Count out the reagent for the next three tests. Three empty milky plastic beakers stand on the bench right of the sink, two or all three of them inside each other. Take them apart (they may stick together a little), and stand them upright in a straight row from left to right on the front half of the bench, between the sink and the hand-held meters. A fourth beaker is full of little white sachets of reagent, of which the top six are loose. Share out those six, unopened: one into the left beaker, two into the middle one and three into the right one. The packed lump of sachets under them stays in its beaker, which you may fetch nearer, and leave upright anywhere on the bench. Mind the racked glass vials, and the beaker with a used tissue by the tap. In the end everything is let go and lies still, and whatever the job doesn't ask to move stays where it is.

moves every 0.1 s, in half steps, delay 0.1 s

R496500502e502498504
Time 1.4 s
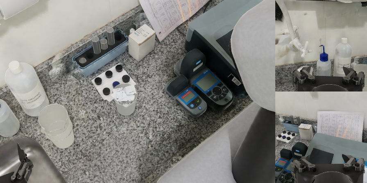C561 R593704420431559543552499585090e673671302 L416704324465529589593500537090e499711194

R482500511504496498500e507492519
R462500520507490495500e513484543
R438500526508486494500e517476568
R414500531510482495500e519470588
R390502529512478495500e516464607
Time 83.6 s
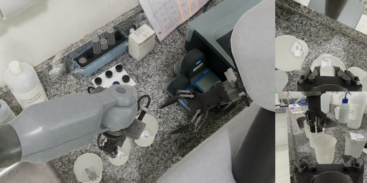C561 R523736358414545474471500596089e665653370 L488748339497600499454498411035e429626289

L500456500500488500500
L500414500500476500500
L500396516504474501500
L501402520504472501500
L502442547503474500500
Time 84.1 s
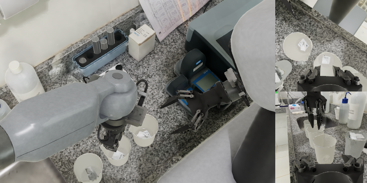C561 R523736358414545474471500596089e665653370 L488732339498600498470497405035e430621285

L501480572502476501500e528474543
L500498567500478500500e532476552
L495500567502478501500
L496502571500478503500
L503504569502480501500
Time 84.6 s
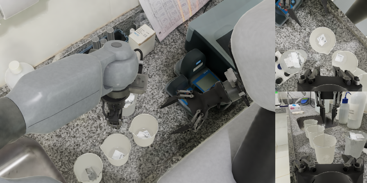C561 R523736358414545474471500596089e665653370 L488728354498600498491498400035e436616293

L505504571500478500500e536488550
L504504572500478500500e542484552
L495502570502480504500
L494500543502486501500
L500504534500490500500
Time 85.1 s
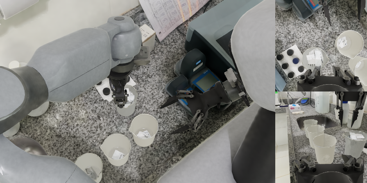C561 R523736358414545474471500596089e665653370 L489729370498600498509498400035e444615306

L501502535500490500500e527486524
L504502532500490500500e530482523
L492498527502492501500
L494500522502494501500
L498502517500494500500
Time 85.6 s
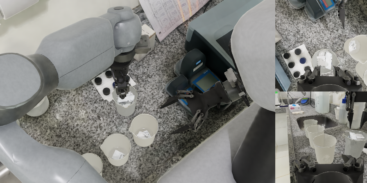C561 R523736358414545474471500596089e665653370 L489729378498600498516498401035e448614311

L501502514e522486514
L500500516500496500500e524482513
L494498516500496503500
L497500513500494503500
L498500506
